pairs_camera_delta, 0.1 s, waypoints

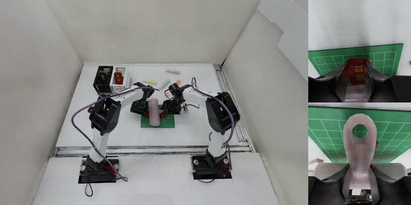R 57 58 911, -34 52 79, 6 85 -53, 29. L -68 70 924, -19 51 84, 12 -84 53, 25. Camera 852, 0 -52 -85

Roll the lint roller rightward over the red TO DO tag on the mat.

R: position x=-1 y=+0 z=-1 rotation rx=+0.0 ry=-0.5 rz=+0.3 grip=-29 | L: position x=+1 y=+9 z=+14 rotation rx=-0.2 ry=+0.1 rz=-0.6 grip=-1
